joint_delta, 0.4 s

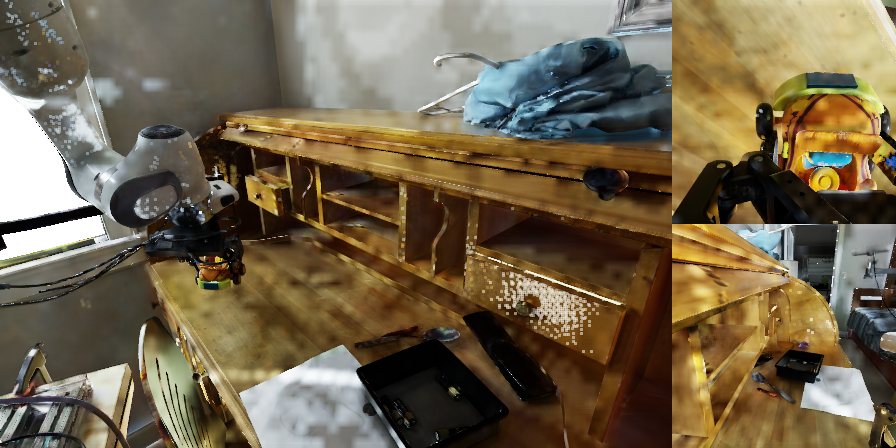R joints -2 9 48 -151 13 174 -35, 333 377 121, 9 32 -94, -93 36 4, 65. Camera 370 -385 508, 29 88 -38, 94 -34 -6

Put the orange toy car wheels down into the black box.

R343403542475725472336460
